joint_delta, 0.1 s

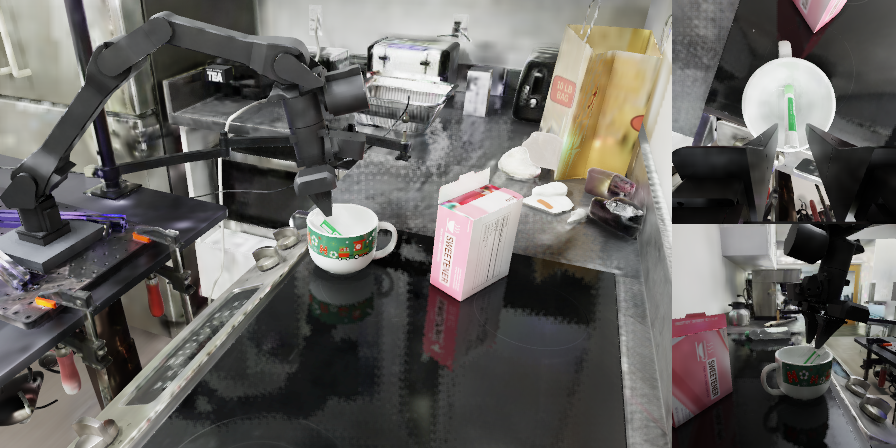R joints 21 133 119 -62 3 -3, 478 169 115, 24 3 -97, 38 -92 6, 31. Camera 800 -556 518, -34 81 -48, 92 39 0

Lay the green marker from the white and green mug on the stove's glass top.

R496535494533496481501
